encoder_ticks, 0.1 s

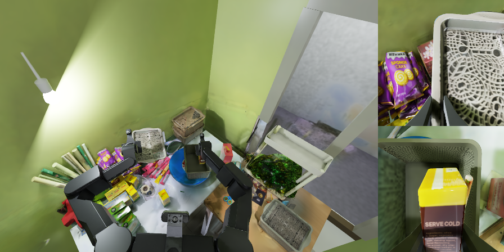R joints -64 17 65 -63 -59 -33 72, 631 -125 233, 37 5 -93, 12 -99 -1, 36. L joints 71 -46 -68 106 49 69 -78, 542 291 401, 68 18 -71, 26 -96 0, 12. Camera -108 -43 1290, 68 1 -73, 3 -100 1
1315,2236,2784,1334,1376,1675,2863,36,2855,1520,1275,3257,2603,2833,1165,12

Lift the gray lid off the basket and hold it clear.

1326,2199,2814,1450,1333,1717,2859,0,2855,1520,1275,3257,2603,2833,1165,0
